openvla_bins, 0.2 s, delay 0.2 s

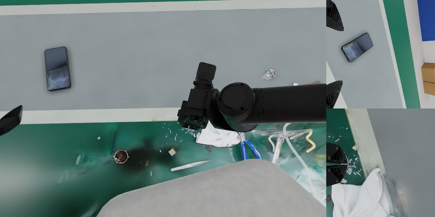R 85 58 841, 0 29 96, 96 25 -8, 1. L -410 -27 682, 31 -56 77, 93 35 -12, 92. Camera 851, 0 -30 -95

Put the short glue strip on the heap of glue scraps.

128 128 128 128 128 128 0 128 128 128 128 128 128 255
